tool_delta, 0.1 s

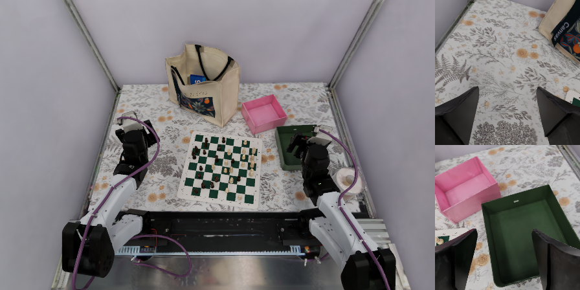R 308 784 475, 15 21 97, 97 14 -18, 71. L -313 772 513, -27 26 93, 95 -11 31, 73. Camera 964, -2 86 50, 100 2 0

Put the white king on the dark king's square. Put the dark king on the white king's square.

R488444471523482485479 L488558477478483515481
